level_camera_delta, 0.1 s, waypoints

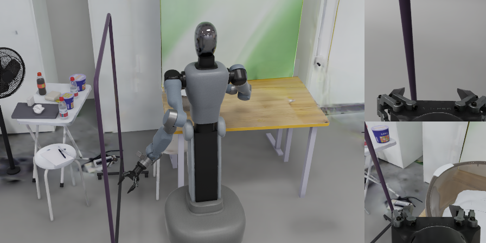R -56 1556 2981, -51 61 61, 77 0 64, 72. L -362 1782 2129, -62 57 -53, -65 0 76, 102. Camera 1732, 0 52 85, 100 0 0

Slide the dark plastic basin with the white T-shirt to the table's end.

R518450478501500501501 L500499500501501500501
